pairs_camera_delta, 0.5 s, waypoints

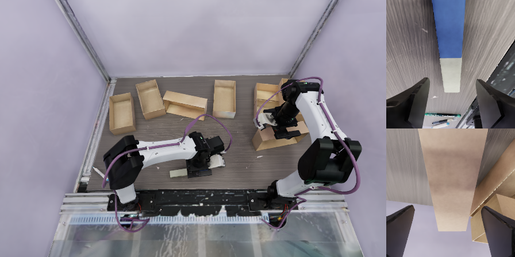R 390 1 796, 0 52 86, -19 -84 51, 89. L -12 181 819, 2 49 87, 13 86 -49, 60. Camera 856, -3 -49 -87

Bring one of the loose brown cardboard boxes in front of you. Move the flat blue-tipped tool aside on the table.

R: position x=+1 y=+21 z=+55 rotation rx=+1.7 ry=-0.5 rz=-0.6 | L: position x=-3 y=+20 z=+42 rotation rx=+0.1 ry=+0.4 rz=-0.2 grip=-1
